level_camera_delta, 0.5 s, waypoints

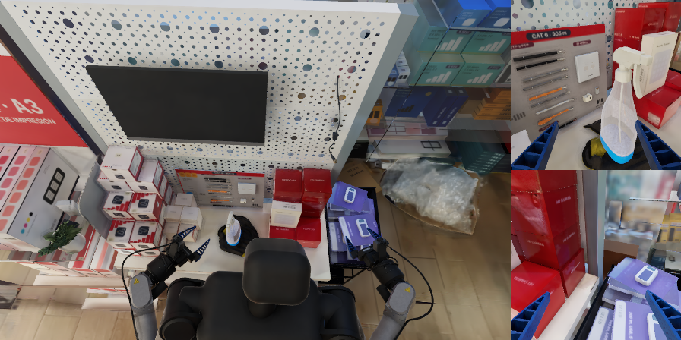R 438 1139 395, -33 28 90, 94 -1 34, 101. L -223 1101 380, 66 12 74, 75 -1 -66, 79. Camera 1336, 0 85 53, 100 0 0

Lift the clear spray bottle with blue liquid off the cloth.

L527513506502505498501
